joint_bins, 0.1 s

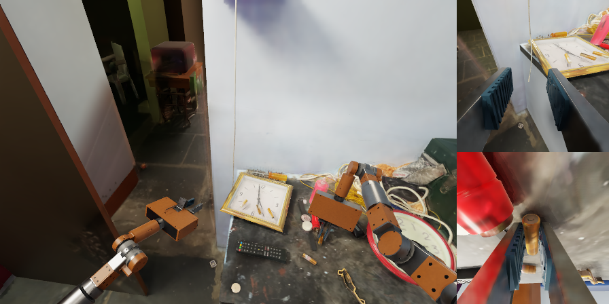R joints 151 -84 -58 -24 -18 104 12, 537 -360 22, -30 22 -93, -50 -87 -5, 13. L joints -95 -81 129 -100 -3 29 -7, 594 127 127, 76 -56 -34, -60 -80 0, 33. Torso joints 232. Base. Camera 55 2 774, 80 0 -60, 0 -100 0

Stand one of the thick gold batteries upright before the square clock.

124 123 125 112 129 137 128 21 128 128 128 128 128 128 128 94 128 128 128 128
